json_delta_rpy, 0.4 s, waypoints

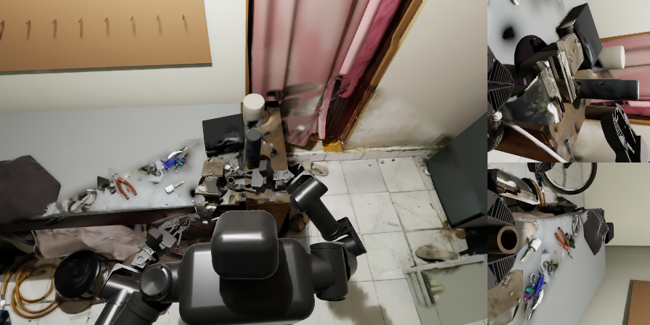R 380 37 206, 17 94 -31, 98 -18 0, 30. L 251 221 134, 74 -58 -35, -62 -78 -3, 0. Camera -81 7 1175, 49 -2 -87, -5 -100 0

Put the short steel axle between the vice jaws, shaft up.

{"right": {"position": {"x": 12.9, "y": -38.1, "z": -21.9}, "rotation": {"roll": 0.3, "pitch": 0.3, "yaw": -2.8}, "grip": 0.00}, "left": {"position": {"x": 22.3, "y": 35.7, "z": -3.2}, "rotation": {"roll": 3.3, "pitch": 3.2, "yaw": -2.1}, "grip": 0.12}}
